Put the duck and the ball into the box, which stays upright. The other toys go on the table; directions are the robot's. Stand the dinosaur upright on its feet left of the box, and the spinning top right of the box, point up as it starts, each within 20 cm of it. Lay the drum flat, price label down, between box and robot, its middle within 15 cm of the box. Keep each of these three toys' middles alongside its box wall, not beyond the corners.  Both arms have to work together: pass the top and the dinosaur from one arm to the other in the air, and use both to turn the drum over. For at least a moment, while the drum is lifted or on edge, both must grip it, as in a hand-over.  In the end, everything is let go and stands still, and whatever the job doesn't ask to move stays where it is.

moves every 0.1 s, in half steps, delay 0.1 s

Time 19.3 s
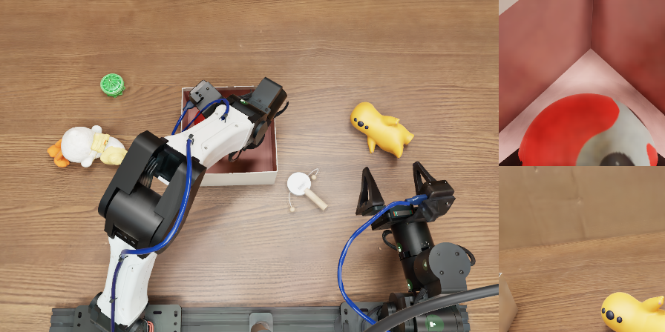C571 R558679307483506598597517516093 L475722345453577542568502573048

L489498503503498507500
L491498504503498507500
L491496504503498507500
L491498504503498507500
L493498503
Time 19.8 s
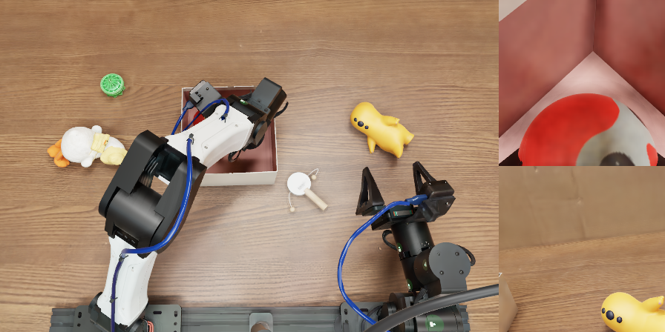C571 R558679307483506598597517516093 L474722346451576542568503573048

L496498502
hold
hold
hold
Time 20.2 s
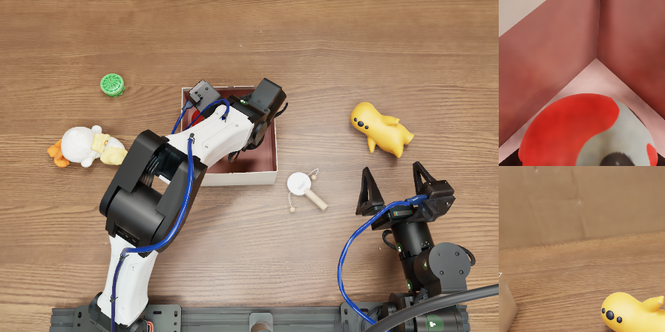C571 R558679307483506598597517516093 L473722346450575543568504573048

hold
L502498501501500498519
L502498501501500498519
L509482493501500498511
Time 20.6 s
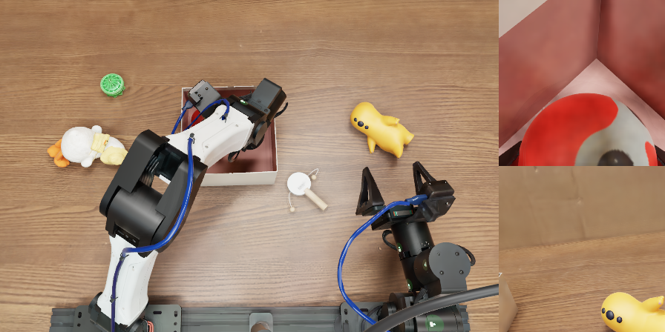C571 R558679307483506598597517516093 L473722346450575543568504573061

L517468487
L525426482500494493500
L533384487504490486500
L538350499508484475500
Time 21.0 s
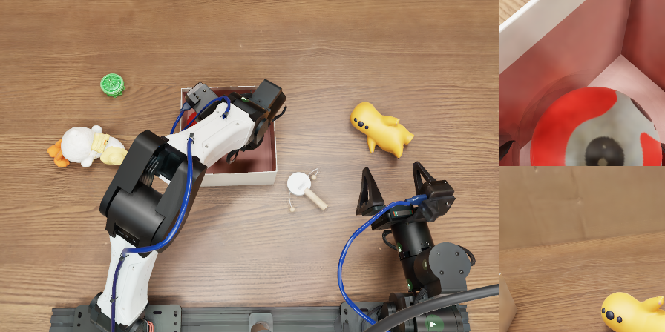C571 R558679307483506598597517516093 L471717341445576535565513575066

L531334502510478464500
L510336499508474460500
L491348492506474459500
L464384490504474463500
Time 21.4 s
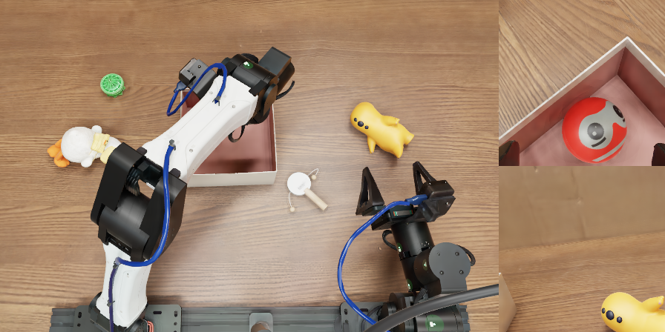C571 R558679307483506598597517516093 L472696341448580529558509581066

L452412487503478464500
L447432480499482467500
L471448482499490474500
L468462483501492475526
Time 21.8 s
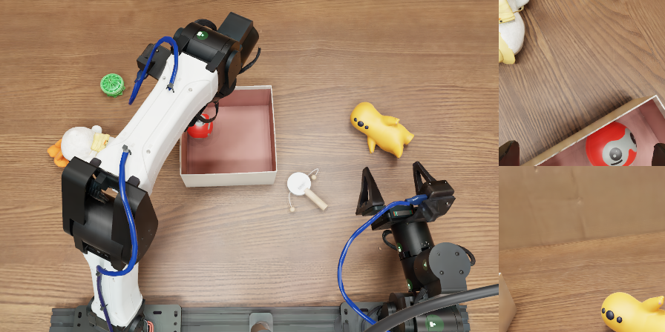C571 R558679307483506598597517516093 L461685339454586521546503589066

L455474482500492477526
L436480475497490475512
L454484479498494480500
L459494480496496479500
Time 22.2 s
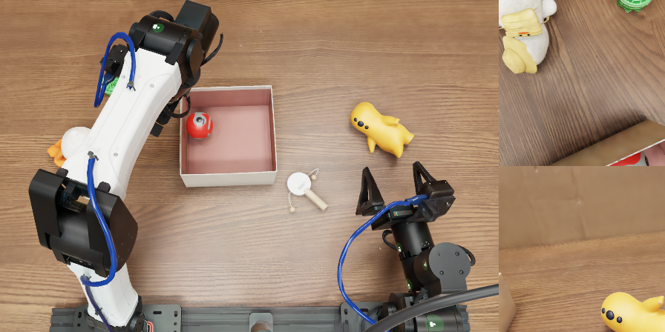C571 R558679307483506598597517516093 L451683337459590515538501593092

L457504479496496479500
L442510477496494476500
L459500480498498480500
L463500480498498480500
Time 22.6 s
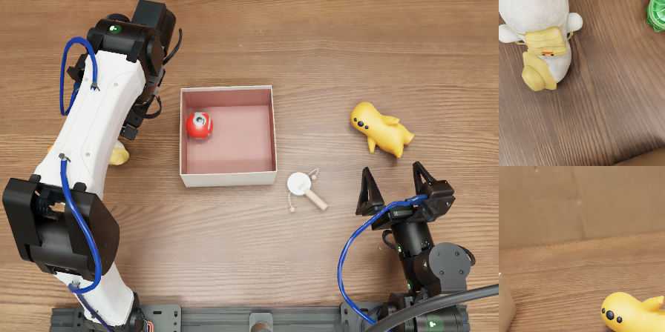C571 R558679307483506598597517516093 L440686335464593509530502595092

L458504481499498478500
L444508480497494477500
L459502482498496480500
L469500486500500481500
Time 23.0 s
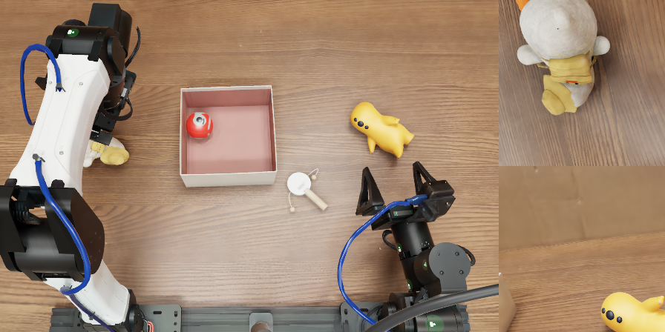C571 R558679307483506598597517516093 L429689332469595504523504597092

L474502489502500480500
L472504488502500480500
L474502489501498482500
L485498491502500485500
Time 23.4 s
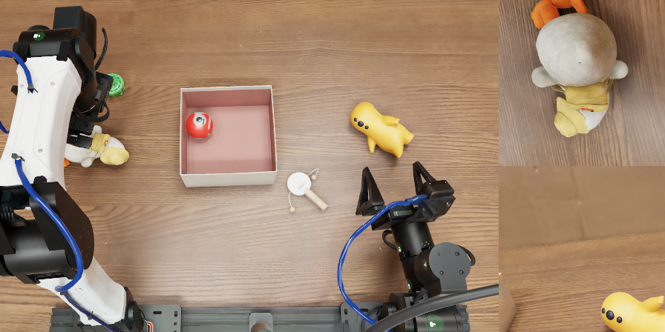C571 R558679307483506598597517516093 L421691330475597501519504598092

L496498495503504488500
L499498497503504488500
L499500497503504488500
L499500497503502488500
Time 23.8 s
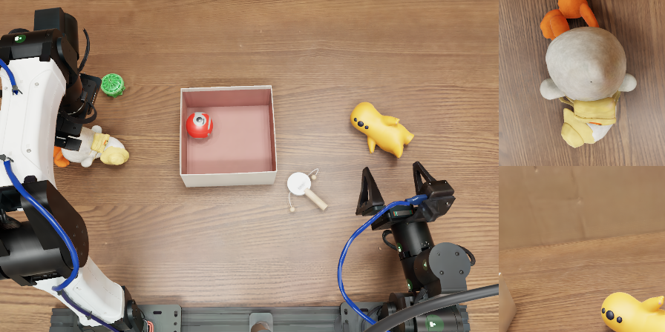C571 R558679307483506598597517516093 L417691329478598499517504598092

L499502497502502489500
L500504500502502489500
L498504499502502489500
L503504502502504489500
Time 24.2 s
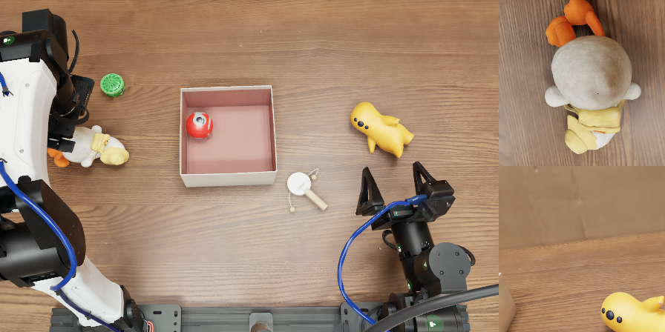C571 R558679307483506598597517516093 L414691329479598499515504599092

L510504503502504489500
L514504504502506489500
L514502504501504491500
L513502506502504492500
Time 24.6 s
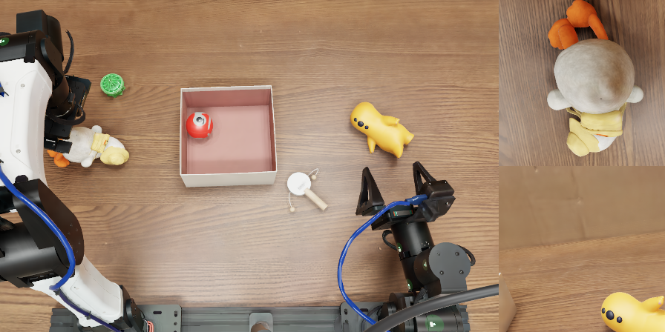C571 R558679307483506598597517516093 L414692328480598499515504599092

L513502506502504492500
L511500504501504494500
L508500502
L505498503
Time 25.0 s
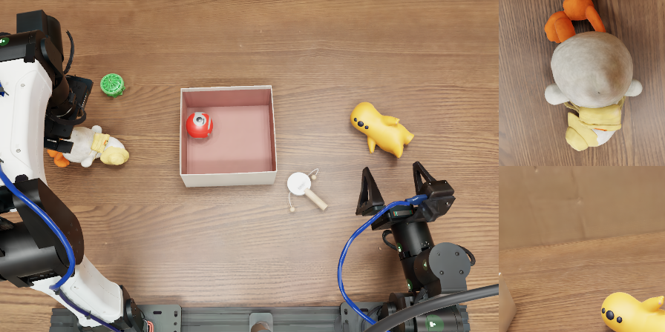C571 R558679307483506598597517516093 L415692328483599499516504599092

hold
hold
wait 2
L497516505
L494534506502498501500
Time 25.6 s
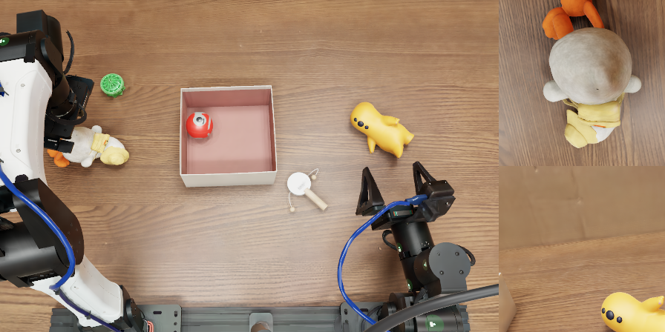C571 R558679307483506598597517516093 L415692329484599500517502599092

L491562504
L488586493494496499500
L485594491492494498500
L485586486492496498500
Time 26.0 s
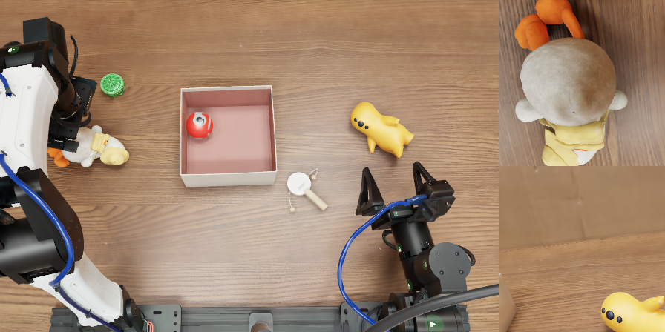C571 R558679307483506598597517516093 L414701333483598504516499599092

L489572484492496498500
L493560484494498499500
L492550486494498499500
L496538484494500499500
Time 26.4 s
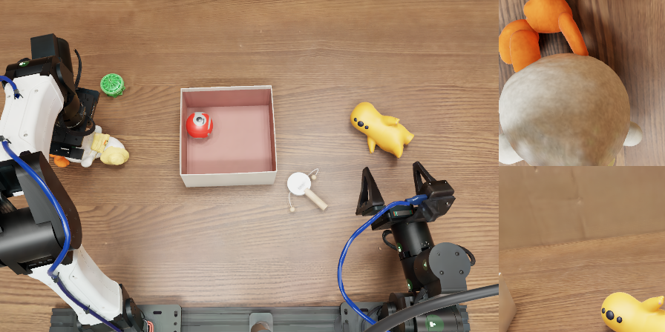C571 R558679307483506598597517516093 L412711333483599503515500599092

L496532484494500499500
L495530485
L495532485
L496532484
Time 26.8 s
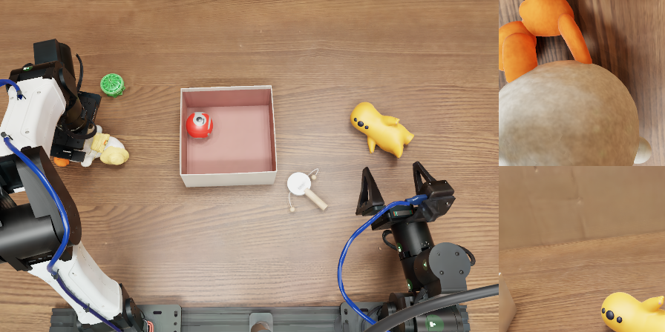C571 R558679307483506598597517516093 L411715333483599502515500599092

L496530484494498499500
L498528485
L496528484
L498524485
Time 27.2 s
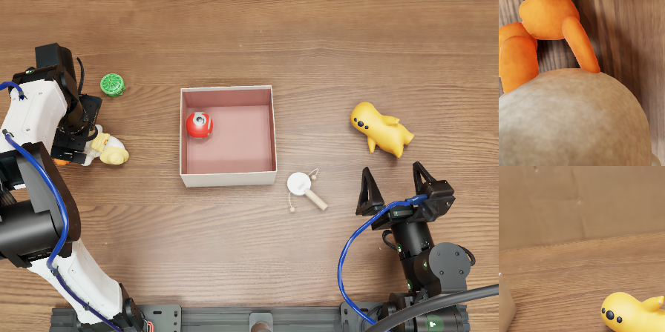C571 R558679307483506598597517516093 L411718333484599502515500599092

L498518485
L498514485
L499512486
L499512486496498500494
L499514486496498500494
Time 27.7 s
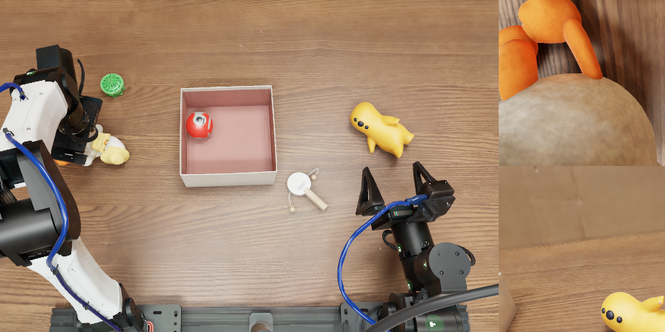C571 R558679307483506598597517516093 L411719332484599501515501599090

L498512487497498501488
L498506492497500501488
L499502495499500502488
L498500499500500500488
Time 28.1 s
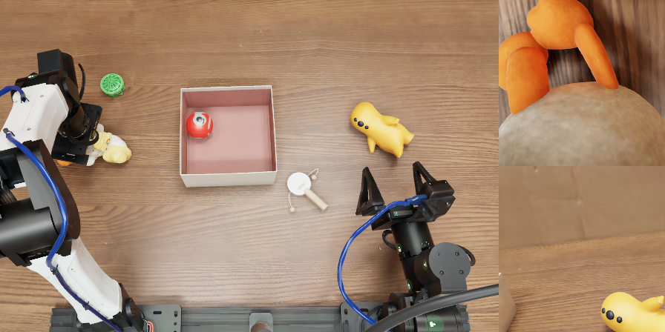C571 R558679307483506598597517516093 L411721331484599500514502599075

L498500499500500500488
L498500499500500500488
L498500499500500500488
L500500500500500500494
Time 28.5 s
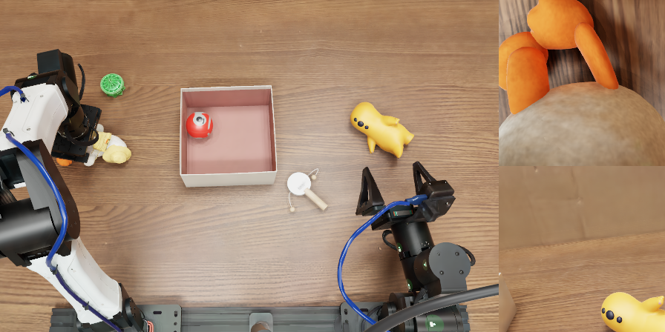C571 R558679307483506598597517516093 L411721331484599500514502599068

L501482498500502500494
L500464500500504500494
L514444504502520501504
L528424512506534501500
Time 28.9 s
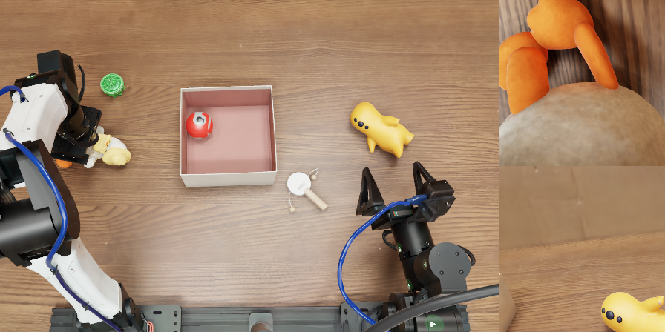C571 R558679307483506598597517516093 L411720329485599497516505599068

L543410526512548503500
L558404535515556502500
L573410534516560500500
L576418529514560499500
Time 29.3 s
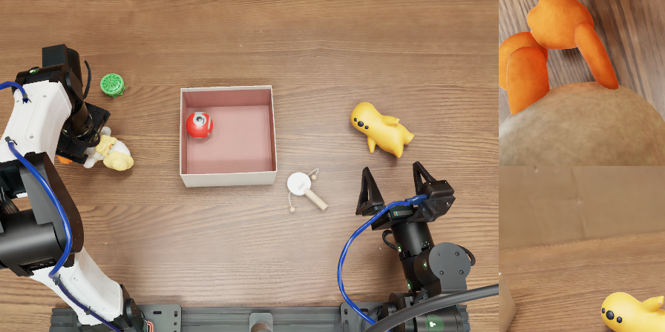C571 R558679307483506598597517516093 L416713328484599499536507593068

L578422526513560498500
L579424524511560497500
L581426525513560498500
L583426525514558497500
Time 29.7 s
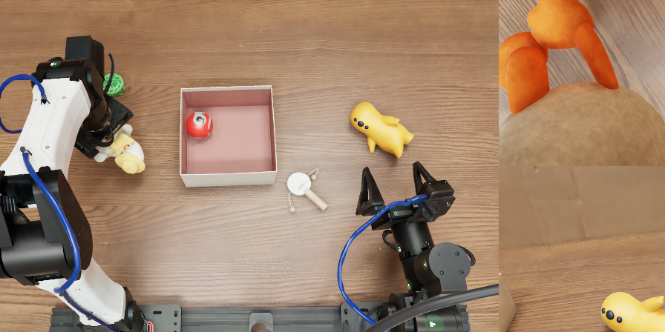C571 R558679307483506598597517516093 L427707330486599502561507579068

L584424523514558497500
L585424521514558497500
L587426522515560495500
L588428520513560494500
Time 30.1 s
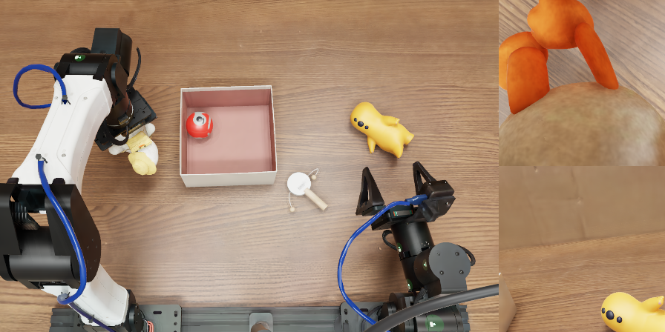C571 R558679307483506598597517516093 L439701331488599506581506558068

L588428516513560494500
L588430516513560494500
R504504505495496497494 L592432514511560493500
R508506510491492495494 L592434514511560493500
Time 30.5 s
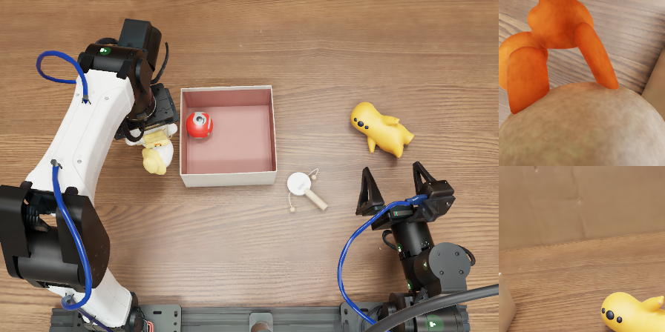C571 R558679307483506598597517516092 L451695332491599510595506531068

R513512522482482487495 L594440515510560495500
R510506527478468482500 L593450512508560495500
R505500531476458478500 L594460510506558494500
R496494530479450476500 L595470508503558495500
